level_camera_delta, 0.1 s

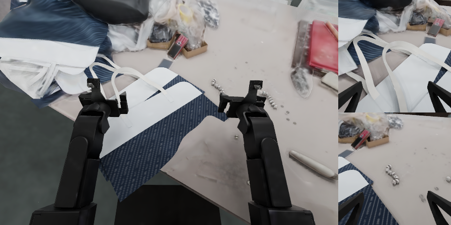R 256 441 334, 1 38 92, 100 1 -1, 99. L -200 442 333, 2 37 93, 100 -1 -2, 99. Base. Camera 552, 2 86 51, 100 -3 0

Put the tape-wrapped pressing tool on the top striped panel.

R500500500500500500499 L500500500500500500499 B510502502
